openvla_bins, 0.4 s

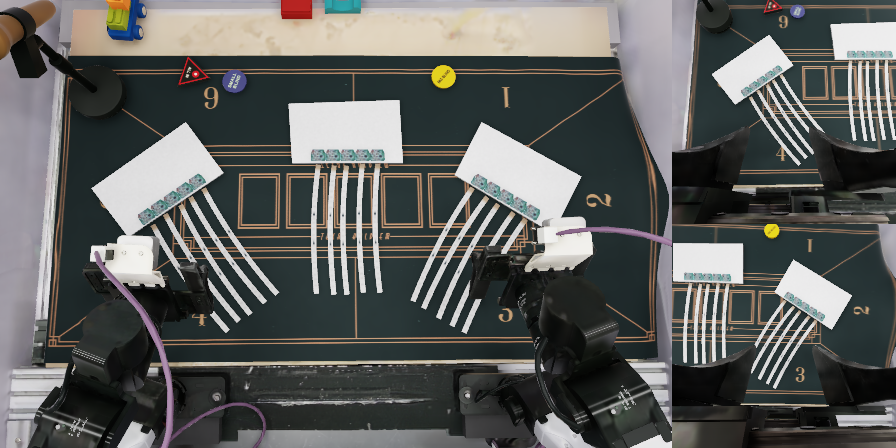R 265 50 653, -2 -70 71, 100 -1 2, 93. L -255 70 656, 0 -71 71, 100 0 0, 93. Camera 813, 1 -12 -99

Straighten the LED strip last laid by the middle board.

135 132 129 133 127 132 255 128 128 128 128 128 128 254
